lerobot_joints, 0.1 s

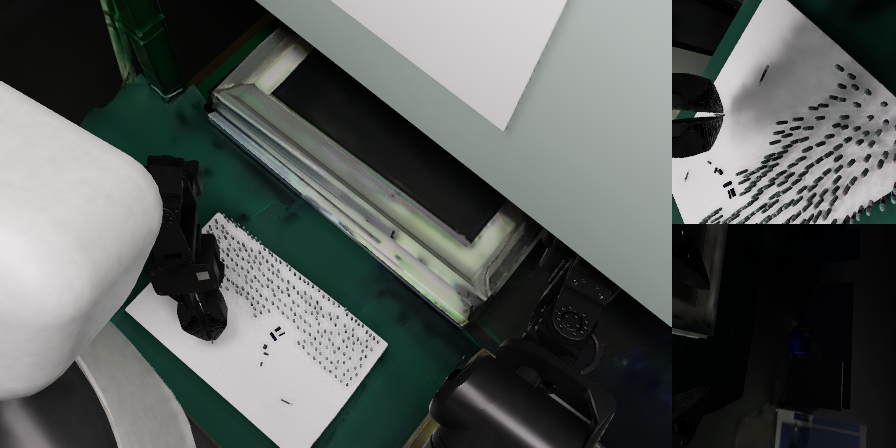R joints -2 -10 -1 -120 -8 41 8, 596 -226 277, 96 15 -25, 17 -99 3, 92. L joints -4 45 -52 -123 145 -14 74, 157 56 40, -26 -37 -89, 76 -65 5, 2. Camera 135 -197 975, 26 23 -94, 67 -74 0
{"right_j1.pos": -2.1, "right_j2.pos": -9.5, "right_j3.pos": -0.7, "right_j4.pos": -120.4, "right_j5.pos": -7.6, "right_j6.pos": 40.8, "right_j7.pos": 7.7, "right_grip.pos": 100, "left_j1.pos": -4.0, "left_j2.pos": 45.2, "left_j3.pos": -51.6, "left_j4.pos": -123.0, "left_j5.pos": 145.5, "left_j6.pos": -13.9, "left_j7.pos": 73.9, "left_grip.pos": 2}

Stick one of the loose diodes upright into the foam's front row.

{"right_j1.pos": -2.1, "right_j2.pos": -9.5, "right_j3.pos": -0.7, "right_j4.pos": -120.4, "right_j5.pos": -7.6, "right_j6.pos": 40.8, "right_j7.pos": 7.7, "right_grip.pos": 100, "left_j1.pos": -5.4, "left_j2.pos": 48.9, "left_j3.pos": -54.4, "left_j4.pos": -129.4, "left_j5.pos": 136.1, "left_j6.pos": -8.1, "left_j7.pos": 72.3, "left_grip.pos": 0}
